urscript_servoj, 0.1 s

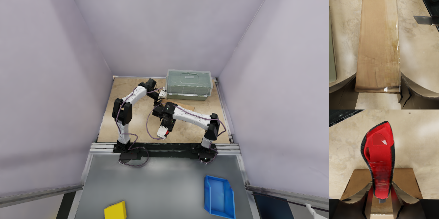R joints 64 101 95 -86 -3 -93, 151 -27 181, -7 -1 -100, 37 93 -4, 33. L joints -25 114 94 -53 59 71, 330 12 159, -24 -83 -49, -96 28 0, 62. Camera -160 20 978, 47 -1 -88, 0 -100 2
servoj([1.1238, 1.7572, 1.6621, -1.4967, -0.0447, -1.6145]) # right
rq_move(161) # right
servoj([-0.4380, 1.9933, 1.6460, -0.9213, 1.0299, 1.2329]) # left
rq_move(80) # left

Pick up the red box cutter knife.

servoj([1.1306, 1.7555, 1.6995, -1.5111, -0.0464, -1.6340]) # right
rq_move(255) # right
servoj([-0.4371, 1.9938, 1.6403, -0.9222, 1.0293, 1.2266]) # left
rq_move(194) # left
